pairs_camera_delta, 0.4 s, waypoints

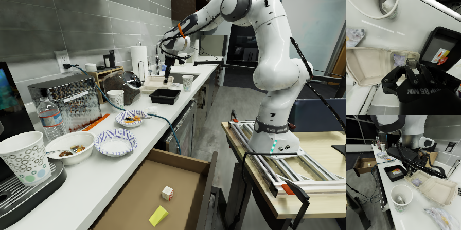R -49 -251 1170, -20 88 43, -5 43 -90, 30. Camera 377, 0 -90 -43

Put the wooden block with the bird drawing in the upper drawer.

position x=+0 y=+68 z=-156 rotation rx=+1.6 ry=-8.9 rz=-8.0 grip=-30
